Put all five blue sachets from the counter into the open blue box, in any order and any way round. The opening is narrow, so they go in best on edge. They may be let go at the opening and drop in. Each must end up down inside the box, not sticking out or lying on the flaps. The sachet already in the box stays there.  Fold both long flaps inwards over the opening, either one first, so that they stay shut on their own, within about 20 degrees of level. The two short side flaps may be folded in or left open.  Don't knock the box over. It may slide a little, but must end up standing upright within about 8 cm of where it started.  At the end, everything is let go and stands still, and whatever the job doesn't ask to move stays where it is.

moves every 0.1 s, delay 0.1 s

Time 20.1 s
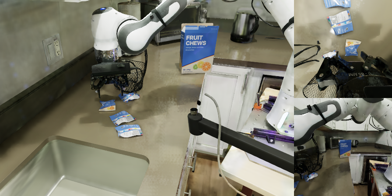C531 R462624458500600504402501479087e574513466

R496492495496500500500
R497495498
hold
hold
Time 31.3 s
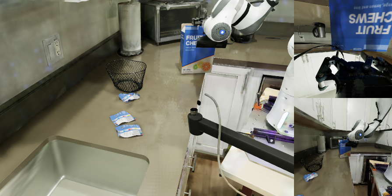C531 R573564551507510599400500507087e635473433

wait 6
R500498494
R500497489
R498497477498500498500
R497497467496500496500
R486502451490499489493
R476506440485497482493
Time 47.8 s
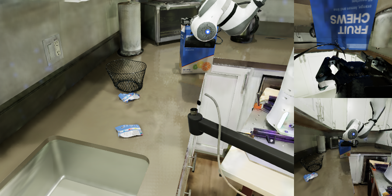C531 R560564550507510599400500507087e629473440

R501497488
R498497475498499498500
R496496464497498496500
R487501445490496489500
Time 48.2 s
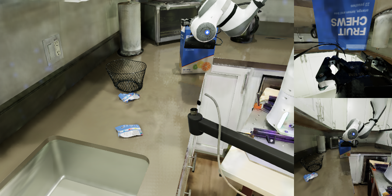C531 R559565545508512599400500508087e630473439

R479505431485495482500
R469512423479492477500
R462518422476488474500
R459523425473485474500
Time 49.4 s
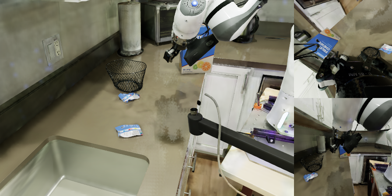C531 R531587481501571571429550451087e630473433

R442532429474469484500
R441532429475468487500
R441532429475467489500
R440532429475466492500
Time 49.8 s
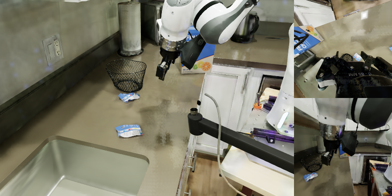C531 R518597458497587548456542421087e620475434

R440532430476465494500
R440532430476464497500
R439533430477464499500
R443531437479467501500
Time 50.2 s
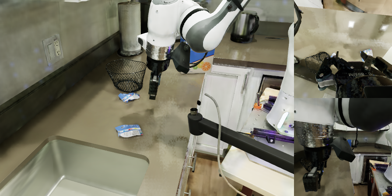C531 R503609433492598520493519402087e606479435

R446529444482471503500
R453526460486478504500
R459524472489483505500
R467518485492489505500
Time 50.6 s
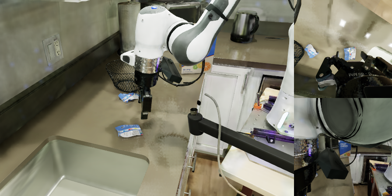C531 R494618417491600502518504402087e595484436

R473512493494493505500
R478504498496496505500
R480498500497497505500
R482494501498498505500
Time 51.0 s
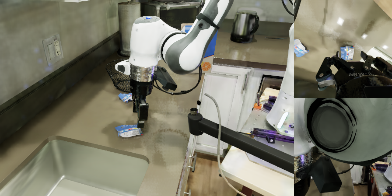C531 R492623415490600499522501402087e590488437

R483492502498498505500
R484492502498498505500
R485493503498498504500
R488495503499499503500
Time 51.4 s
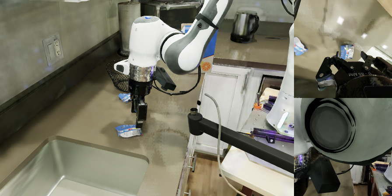C531 R489622415488599498523500403087e589488438

R492497502
R496499500
R499501499
hold
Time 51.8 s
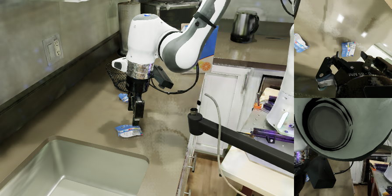C531 R487621415487599497524500403087e589488438

hold
hold
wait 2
R496501499501500494500
R491503498503500488500
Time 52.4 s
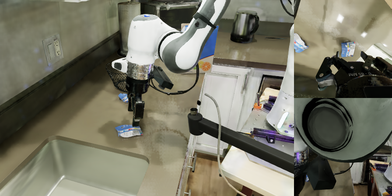C531 R487622415487599497524500403087e587490438

R488509497506500476500
R485515495508501468500
R487523495507501469500
R488531497507501474500
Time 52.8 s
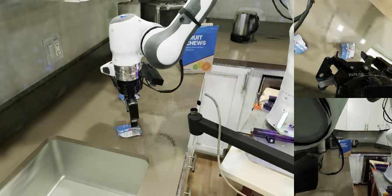C531 R487623414508600501524499403087e582495438

R493534501505501483500
R497531504505501490500
R499521506505500495500
R501510507505500497500
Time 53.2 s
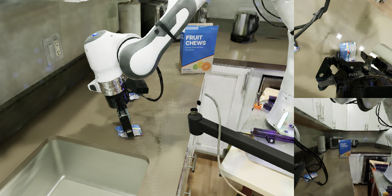C531 R485633413525597502523496403087e570507437

R501501506505500498500
R501497506505500498500
R502496506505500498500
R502496506505500498500
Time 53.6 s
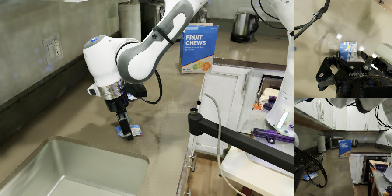C531 R485635413525597502523496403087e569510437

R503497506505500498500
R503497506505500498500
R502498505504500499500
R501498503503500499500
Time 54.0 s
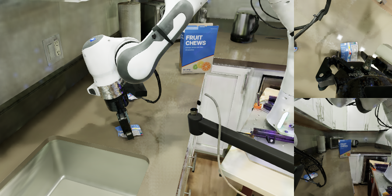C531 R485634414527596504523498403087e569510436

R501499502
hold
hold
hold
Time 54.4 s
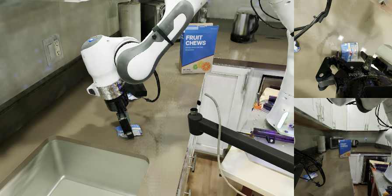C531 R485634414527596506523500403087e569510435

hold
hold
hold
R500500500500500500460
R500500500500500500460
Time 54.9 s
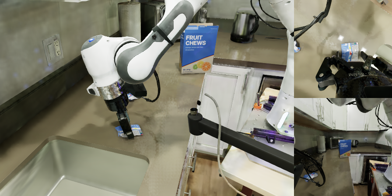C531 R485634415527596506523500403085e569510435

R500500500500500500460
R500500500500500500460
R500500500500500500460
R501501499500500500460
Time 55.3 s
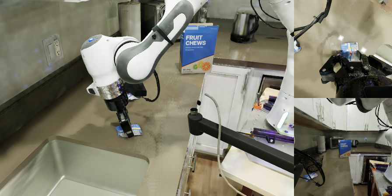C531 R485634415527596507523500403058e569510435

R501501499500500500460
R501501499500500500460
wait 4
R501492500
R501483501501501501490
R506468510505505501490
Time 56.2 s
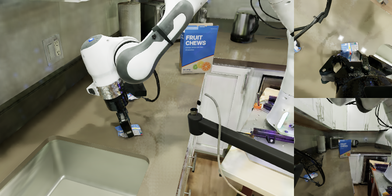C531 R485634415527596507523500403058e570509435

R511453518508508502490
R524443535515514504490
R536439549520518506490
R549442560524521507490
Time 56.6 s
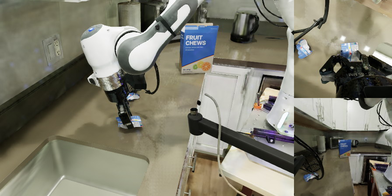C531 R487623422526595514511512401058e575502435

R557445564526523508490
R561449565526523510490
R562452565526523512490
R563454564525522514490
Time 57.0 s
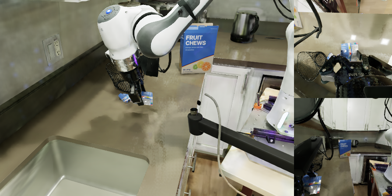C531 R499609442524591535486539409058e588489434

R563456563524522515490
R563457562523521517490
R562458562523520518490
R561459561523519519490
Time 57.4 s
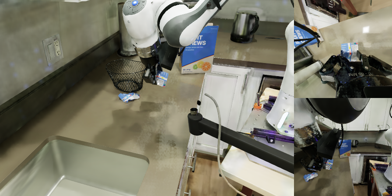C531 R514597462521582553459557428058e604480435

R561460560523519520490
R561461560522518521490
R561461560522517522490
R561461561521516523490
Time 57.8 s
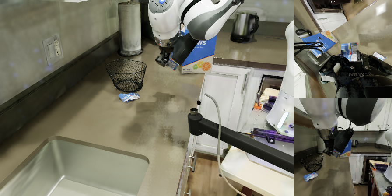C531 R528586481517570569436561454058e620475436

R561461561521516524490
R561462562521514525490
R560462561521513525490
R560463561520512525490
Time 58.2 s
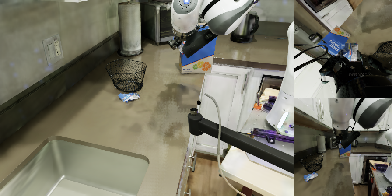C531 R543574502513555582416550480058e635473436

R559464560520511526490
R558466560519509527490
R556467560519507527490
R552472559517505526490
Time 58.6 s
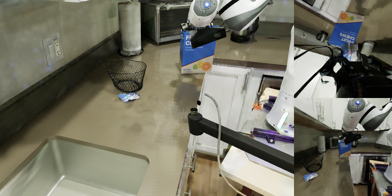C531 R556563520512539591405532498058e647473434

R549475558515504525490
R539483551511502520490
R529489544507501515490
R518495535504500510490
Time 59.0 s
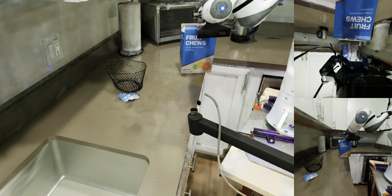C531 R571554540508523597400506507058e655475431

R510499530501500506490
R504502523499499503490
R501503519
R499504513
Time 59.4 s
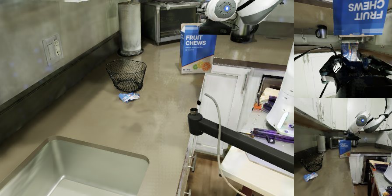C531 R573552546508521598400500508058e656475431

R499505509
R499505506
R499505505
R499505504
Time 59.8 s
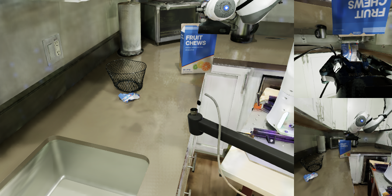C531 R573552548507521598400499508058e655475432

R500505504
R500504504
R500502503
hold
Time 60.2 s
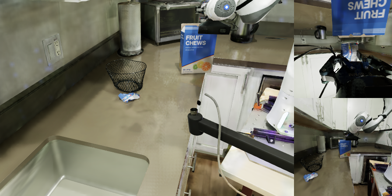C531 R573553549507522597400499507058e654475432

hold
hold
hold
hold
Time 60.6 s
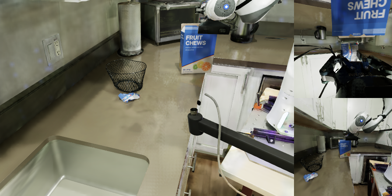C531 R573553549507523597400500507058e654474432

R500505501
R499510503
R499520503
R499528502
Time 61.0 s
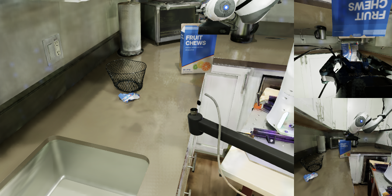C531 R573555550507523597400502506058e652474433

R499530501
R499529500
R500520500501501503490
R500511500502501503490
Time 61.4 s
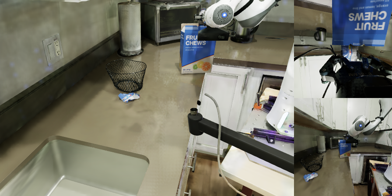C531 R573562550506524597400503506058e647473435

R501503499502501503530
R501499499502501503530
R501498499502501503530
R501498499502501503523
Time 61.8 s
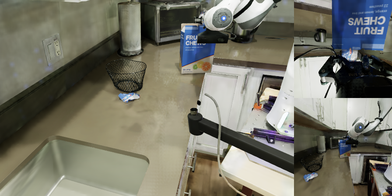C531 R572565550506524597400502506069e645473436

R501498499502501502514
R502498499502501501506
R501499499
hold
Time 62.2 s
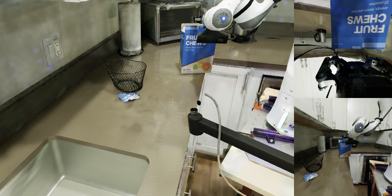C531 R573564551507523597400500507087e645473436

R500501498
R500501498
R500502498
hold
